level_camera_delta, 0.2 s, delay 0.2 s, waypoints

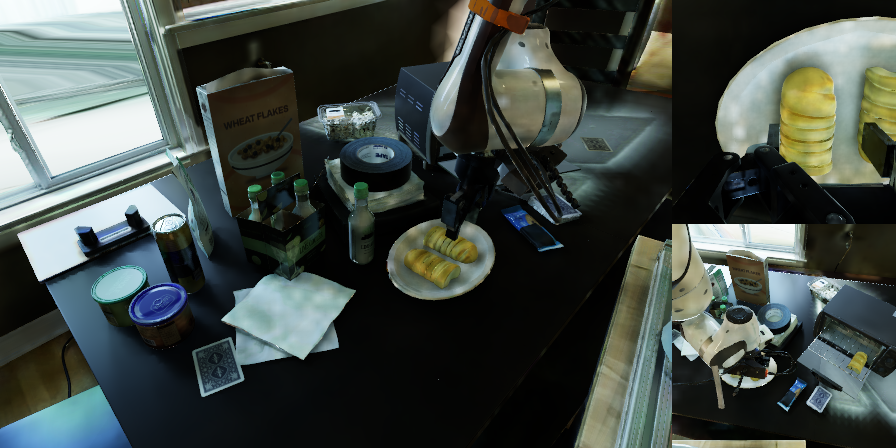R 210 469 612, -7 100 6, -71 -1 -71, 63. Camera 545, -3 59 80, 100 4 0

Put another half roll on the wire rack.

R502545506500500500500
